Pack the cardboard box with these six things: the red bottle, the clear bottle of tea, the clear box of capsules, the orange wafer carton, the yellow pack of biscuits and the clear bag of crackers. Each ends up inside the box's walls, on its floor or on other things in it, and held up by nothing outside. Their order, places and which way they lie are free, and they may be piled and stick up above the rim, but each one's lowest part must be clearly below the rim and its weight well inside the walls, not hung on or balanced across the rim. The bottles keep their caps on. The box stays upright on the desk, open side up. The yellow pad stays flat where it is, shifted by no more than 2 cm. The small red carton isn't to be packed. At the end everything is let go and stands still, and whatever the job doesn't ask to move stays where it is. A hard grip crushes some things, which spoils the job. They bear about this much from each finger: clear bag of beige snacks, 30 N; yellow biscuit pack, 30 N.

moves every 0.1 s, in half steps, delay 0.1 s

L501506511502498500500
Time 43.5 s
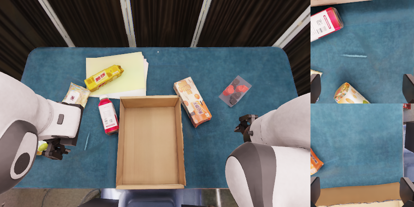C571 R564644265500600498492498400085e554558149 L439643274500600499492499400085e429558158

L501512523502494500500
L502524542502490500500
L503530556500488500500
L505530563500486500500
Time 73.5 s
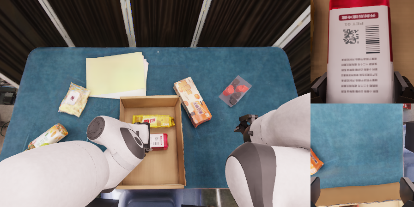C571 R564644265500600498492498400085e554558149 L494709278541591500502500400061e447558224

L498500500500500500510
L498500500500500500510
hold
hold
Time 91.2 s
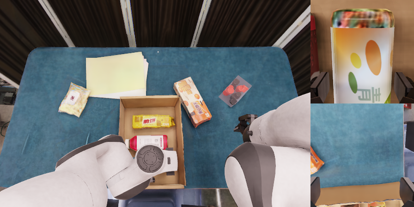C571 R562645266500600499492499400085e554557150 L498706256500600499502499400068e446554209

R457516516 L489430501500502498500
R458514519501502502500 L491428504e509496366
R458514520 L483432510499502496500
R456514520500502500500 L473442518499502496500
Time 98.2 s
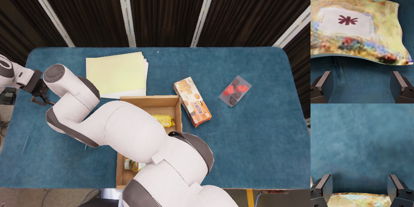C571 R423713320497600501470500405060e509609246 L389712331553583483470499405060e399590254

R500520500 L500520500
R498520501 L500520502
R500512502 L501512504
R500512502 L501512504
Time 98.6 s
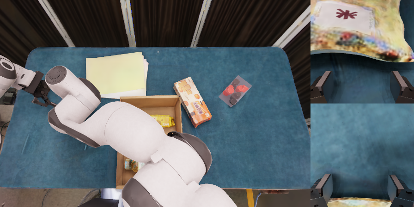C571 R423717320498600501470500405060e509611246 L389715330553583482470499405060e398591255

R500514502 L500516502
R498514501 L500514502
R498510501 L500508502
R498510501 L500506502
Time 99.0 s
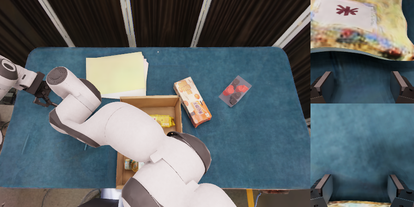C571 R423718320498600501470500405060e509611246 L389717331553583483470499405060e398592256

R498510501 L500506502
R498510501 L500506502
R498510501 L498506501
R498510501 L500506502
R498510501 L500506502
R498510501 L500506502
R498504501 L500500502
R498496501 L500496502
R496498501 L502496500
R493498502 L504496499
R489500503 L511498497
R486500505 L516498496
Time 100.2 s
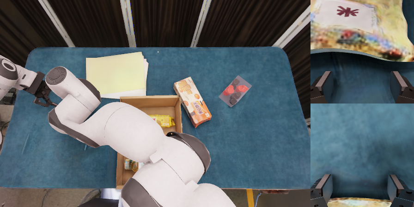C571 R422718320497600501470500405060e508612246 L390717330553583483470499405060e398592255

R491500504 L511498497
R491500502 L511498497
R489500503 L511498497
R489500501 L511498497
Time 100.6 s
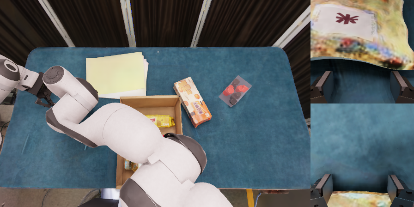C571 R420718321497600501470500405060e507615246 L392717330553583483470499405060e399590255

R489500503 L513498497
R484500504 L517498496
R484500504 L517498496
R486500505 L516498496
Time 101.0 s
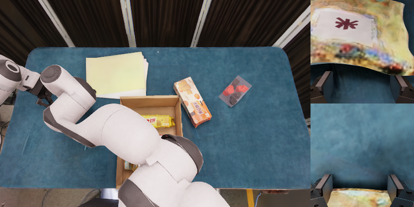C571 R419718321499600500470500404060e506617246 L392717330552584483470500405060e400590255

R487500503 L516498496
R487500503 L516498496
R489500503 L516498496
R487500503 L516498496
R487500503 L516498496
R489500503 L516498496
R489500503 L516498494
R489500503 L518498494499508496500
R487500503 L520498495499516496500
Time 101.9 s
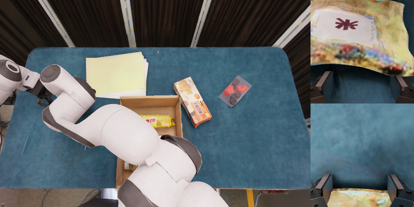C571 R419718321499600500470500404060e505618245 L393717330552584483468501405060e400590255

R487498503 L522498493497520497500
R489498503 L523500491497520497500
R488498505502500507500 L519500488497512497500
R488498505502500507500 L516500485495504497500
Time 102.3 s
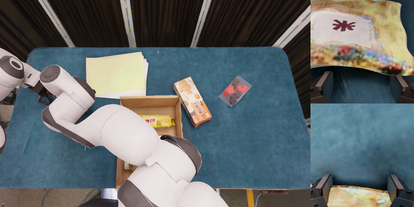C571 R419718321499600500470500404060e505618245 L394716331549584478458501409060e400591256

R488498505503500505500 L514500485495502497500
R488498507 L514500487
R488498507 L514500487
R490498508 L514500487
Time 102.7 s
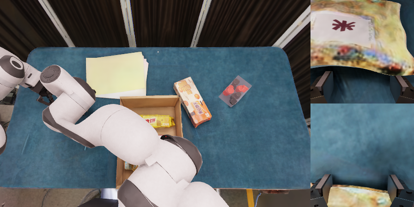C571 R419718321499600500471500404060e505617245 L394716331550584477458501409060e401591256

R490498508503502505500 L514500487
R490498508503502505500 L514500487
R490486508503502505500 L514488487
R490476508 L514476487
R494452507 L518454484
R499438504 L523440483
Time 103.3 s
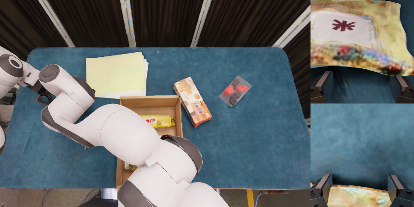C571 R419714321499600500470500404060e506614245 L394712331549584477458501409060e401588255

R506434501501498504500 L530436479497500497500
R510438500501498504500 L534440478
R517444498501498504500 L541448475497498497500
R523446498503498505500 L546450474495496495500
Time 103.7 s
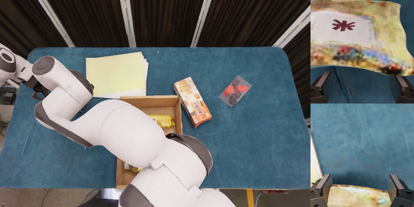C571 R423702320500600500472500404060e509605244 L398700329549584478459500409060e404581250

R510468500502498507500 L534472478497498495500
R495488505502500507500 L520492484
R485502509 L511506488
R487498509 L513502491
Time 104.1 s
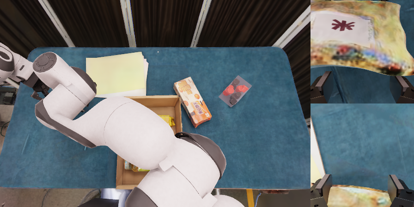C571 R426698319499600499473499404060e512598243 L400697328550584479460501408060e405577247

R487492509 L515496491
R490492508 L515496489
R490494508 L515498489
R490494508 L515498489
R499484506 L522488485
R508476502503498505500 L531480481497500497500
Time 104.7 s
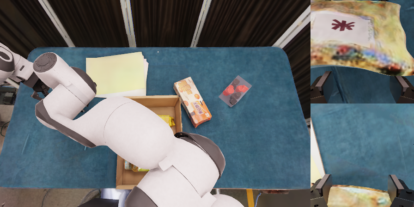C571 R426698319499600500473499404060e513597243 L400696328550584479460501408060e406576247

R528462497503496505500 L552466474497496497500
R539456491503494505500 L563460468497494497500
R548460489503494505500 L573464464497494497500
R548466487502494507500 L575470465499494498500
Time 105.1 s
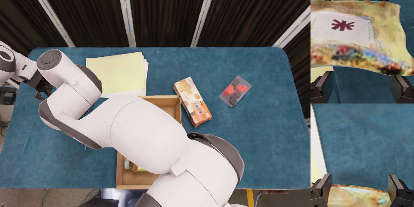C571 R436690316499600500477500403060e519587240 L410688324551584480464500407060e410570242

R550474488502494507500 L575478465499494498500
R551474486500494506500 L577478463499494498500
R551474486501494504500 L575480463497494497500
R548476487503492505500 L575480465499494498500
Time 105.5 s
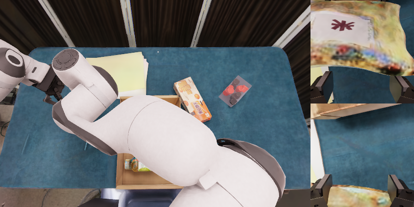C571 R449686313499600499482499402060e527576236 L423684319552583483469500405060e416563234

R550478488503492505500 L577482465499494498500
R551478484502494507500 L577484463499492498500
R551480484502494507500 L579486464499492498500
R549482485502492507500 L577488463498494500500
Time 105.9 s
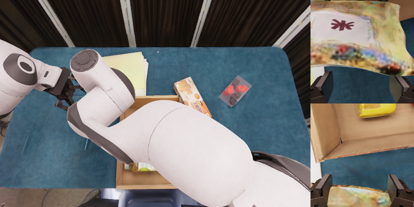C571 R462682309499600499488499401060e535568229 L436680314554583486474501403060e422558227

R549486483503492505500 L577490465498494500500
R549486485503494505500 L578490468499494498500
R549488483503494505500 L579494466499492498500
R549490483501492504500 L579494466499492498500
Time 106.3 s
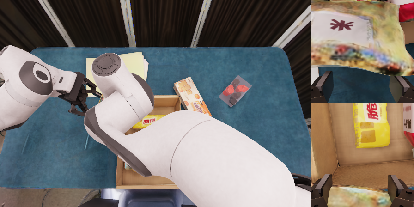C571 R476680306499600499493499400060e540562222 L449678309554583489480500402060e427555220

R543490484501494504500 L574496469499494498500
R534492488503494505500 L563498472499494498500
R521494491503496505500 L551498478
R505494495503498505500 L533500483
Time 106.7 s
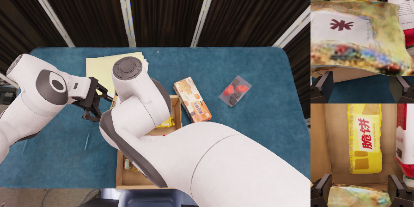C571 R487679303499600499498499400060e544558217 L460678305555583491484500401060e431553215

R501494496 L531500485498498500500
R503496497503498505500 L532500485
R507496496 L537500484
R502494499 L532498485500498498500
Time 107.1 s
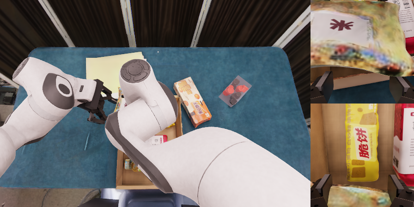C571 R491679301498600499499499400060e545557214 L464678303554584492485500401060e432553214

R498494500501498504500 L526500486
R499496498 L528500486
R500496498 L530500487499500498500
R499494498 L528500486
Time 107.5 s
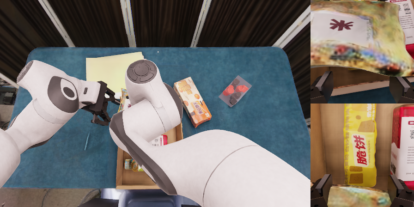C571 R493679301498600499500499400060e545557213 L467678302555583493486500401060e433553212

R492494500 L521500489
R489496501 L516498492
R484496504 L514500493
R485496502 L514500493
